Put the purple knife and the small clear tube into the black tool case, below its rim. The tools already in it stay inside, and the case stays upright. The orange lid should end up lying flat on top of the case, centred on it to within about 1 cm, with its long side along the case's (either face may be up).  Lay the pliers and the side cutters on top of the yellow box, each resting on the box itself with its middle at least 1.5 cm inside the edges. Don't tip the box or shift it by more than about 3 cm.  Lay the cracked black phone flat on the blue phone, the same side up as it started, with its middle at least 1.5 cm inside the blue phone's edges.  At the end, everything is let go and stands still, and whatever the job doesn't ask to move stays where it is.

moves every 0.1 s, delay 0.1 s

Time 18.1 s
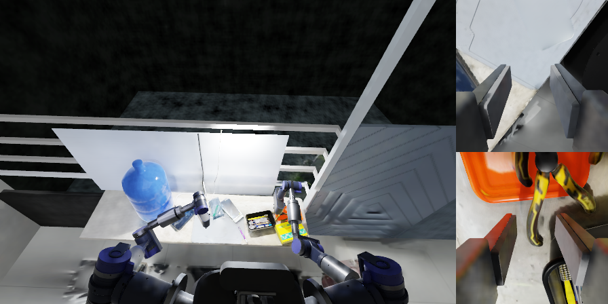C545 R589828422496600501490500400030e593757335 L464802388500600501552501414030e392755351

R502508500502503521500
R501515500501502513500
R498521500500501503500
R497516500
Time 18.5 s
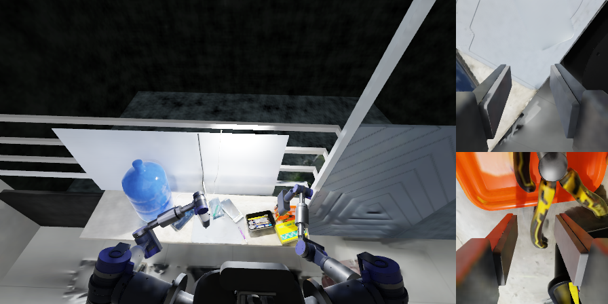C545 R590832423477597504487501401029e598760334 L464802388500600501552501414030e392755351

R497511500
R498505500
R500501500
hold
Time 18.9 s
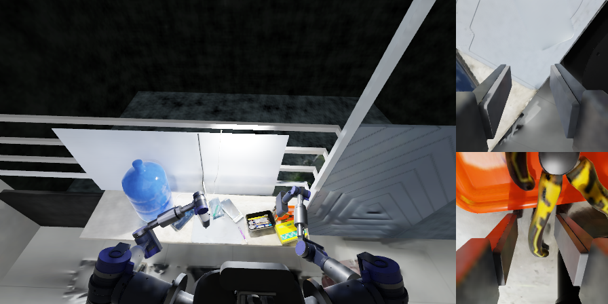C545 R589836423477597504487501401029e598760333 L464802388500600501552501414030e392755351

hold
R500500500500500500471
R499500500500500501471
R500500500500500500486
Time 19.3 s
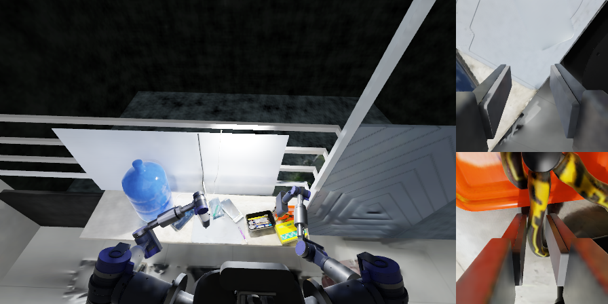C545 R589836423477597504487501401015e598760333 L464802388500600501552501414030e392755351

R500500500500500500486
R500501500500500500486
R502495502
R503488503
R505473504
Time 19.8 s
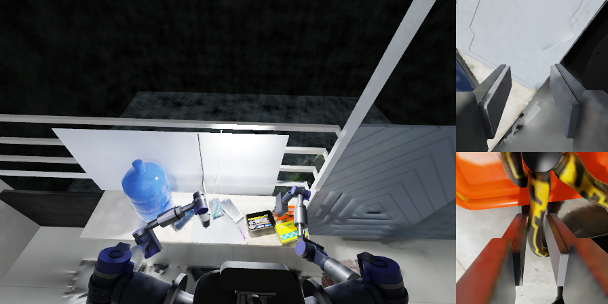C545 R588835423476597503487500401015e598760334 L464802388500600501552501414030e392755351

R506461505
R507460501
R507464496500499501490
R517478482500497503490
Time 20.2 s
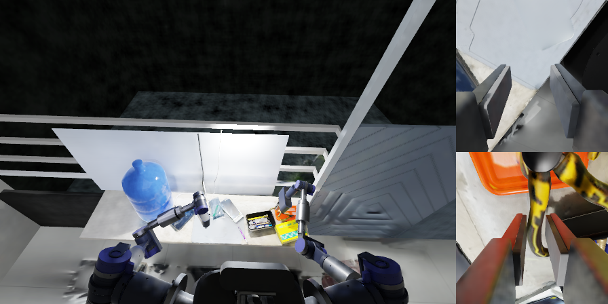C545 R591820423476597503487500401015e598759335 L464802388500600501552501414030e392755351

R528490472501495504490
R537499462500494504490
R540500459500494504490
R536505463500495504490
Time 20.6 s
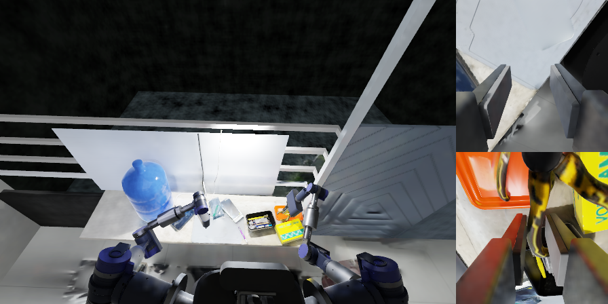C545 R603815411471596502496501400015e603764330 L464802388500600501552501414030e392755351

R530510470500496504490
R518517482500498502490
R509523491
R503519496
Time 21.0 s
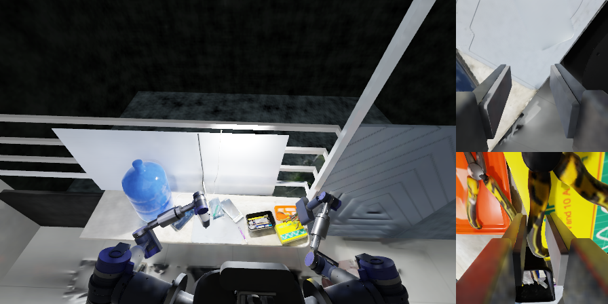C545 R614820401467594501500501400015e610770322 L464802388500600501552501414030e392755351

R500513498
R500506500
hold
hold
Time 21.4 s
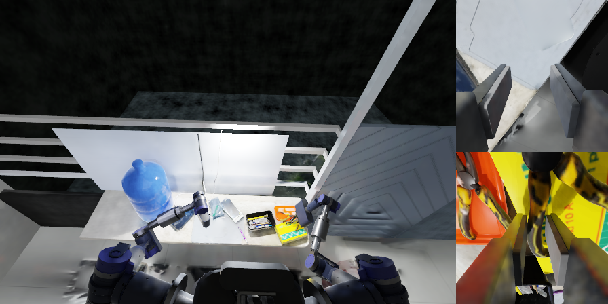C545 R614825400467594501500501400015e610770320 L464802388500600501552501414030e392755351

hold
R499500500500500501518
R500500500500500501518
R500500500500500500510
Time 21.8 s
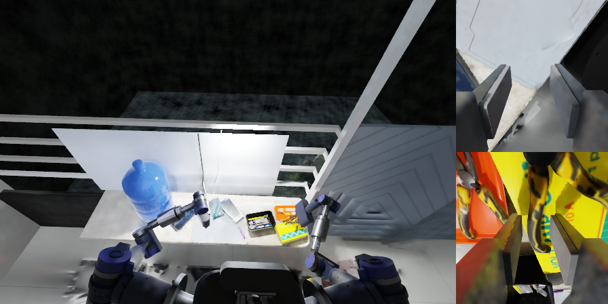C545 R614825400467594501500501400027e610770320 L464802388500600501552501414030e392755351

hold
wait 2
R500492501
R499485502
R496482514500506493500
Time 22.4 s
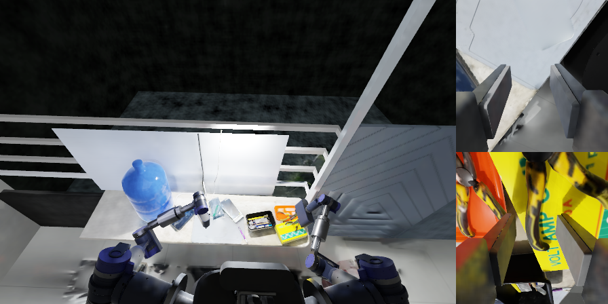C545 R614823400466594501500501400032e609770321 L464802388500600501552501414030e392755351

R493481526500512487500
R488488541498515482500
R486498550496519479500
R487510540498514484500
